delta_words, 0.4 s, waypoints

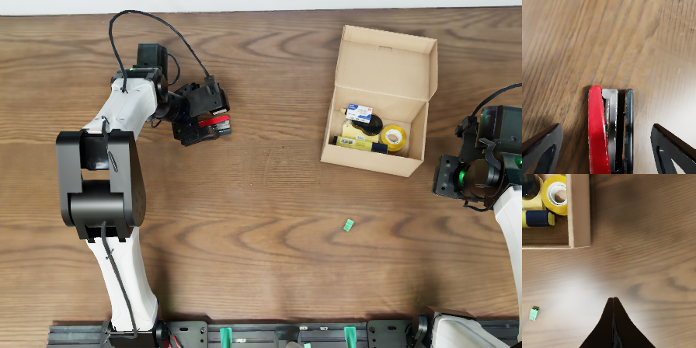R 332 755 246, 5 95 29, 98 1 -20, 0. L -123 860 417, 55 82 14, 23 1 -97, 70. Camera 895, -1 95 33, 100 1 0

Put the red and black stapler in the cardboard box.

R right 0 tipaway 0 L right 8 down 23 near 8 tipnear 2 ccw 1 tipleft 1 open 1
